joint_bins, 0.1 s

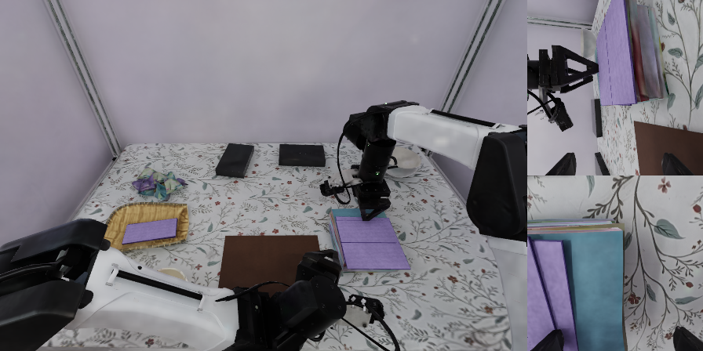R joints 20 130 114 -75 0 -71, 408 -243 77, 0 0 -100, 100 3 0, 79. L joints -79 127 79 20 -43 62, 214 -131 94, 79 -51 -35, -35 9 -93, 61. Camera -81 -20 578, 77 4 -64, 4 -100 -1

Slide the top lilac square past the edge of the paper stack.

128 128 128 128 128 128 233 127 132 131 134 127 132 178
